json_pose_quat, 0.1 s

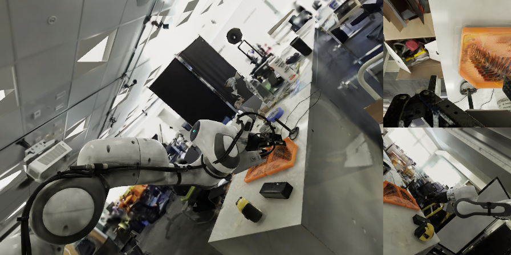R 771 30 95, 55 6 -83, -11 99 0, 85. Camera 232 -531 442, 55 83 -8, 52 -41 -75
{"arm": {"position": [0.771, 0.030, 0.095], "rotation": [0.290, -0.054, 0.955, 0.015], "gripper": 0.085}}

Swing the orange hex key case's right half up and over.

{"arm": {"position": [0.792, 0.030, 0.070], "rotation": [0.290, -0.058, 0.955, 0.016], "gripper": 0.044}}
